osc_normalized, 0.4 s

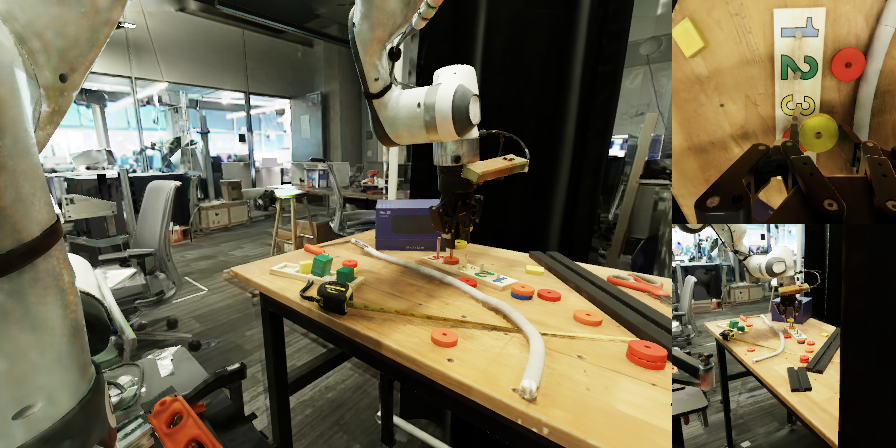R 700 83 76, 11 -2 -99, -97 21 -11, 36. Camera 53 -282 267, 63 75 -21, 76 -64 -2

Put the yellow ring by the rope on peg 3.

[0.038, -0.039, -0.028, -0.004, -0.005, -0.007, 0.48]
